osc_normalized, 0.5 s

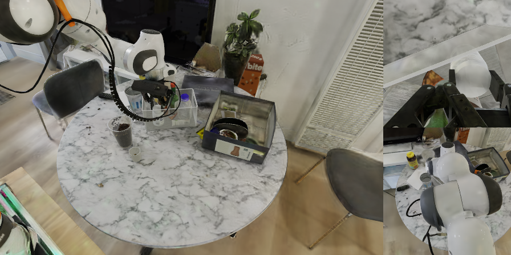R 667 96 103, -3 -1 -100, -35 94 0, 46. Camera 131 -473 735, 59 41 -70, 59 -81 3

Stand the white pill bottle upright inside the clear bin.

[-0.001, -0.001, -0.012, 0.004, 0.003, 0.004, 0.87]
